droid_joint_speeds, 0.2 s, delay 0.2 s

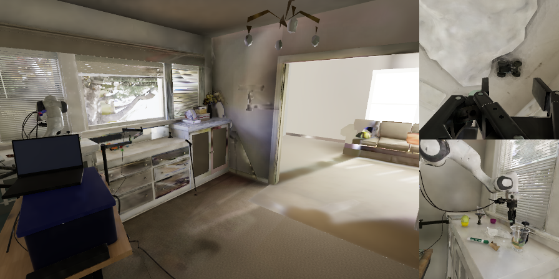R joints -5 20 11 -97 -11 122 54, 682 34 78, 12 -8 -99, 68 73 2, 55. Camera -2048 -81 601, 79 -56 -25, -58 -82 0

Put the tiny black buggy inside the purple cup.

[0.00, 0.03, -0.01, -0.01, -0.02, 0.05, 0.06, 0.38]
